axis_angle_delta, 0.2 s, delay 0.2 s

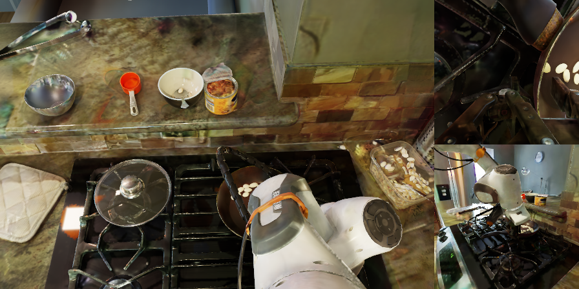R 492 -163 87, 36 22 -91, 77 49 42, 42. Camera 150 -3 873, 61 -1 -79, -3 -100 -1

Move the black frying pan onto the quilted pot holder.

position: -0.1 -0.1 0.0; rotation: -0.40 -0.32 0.86 0.1; gripper: 0.0
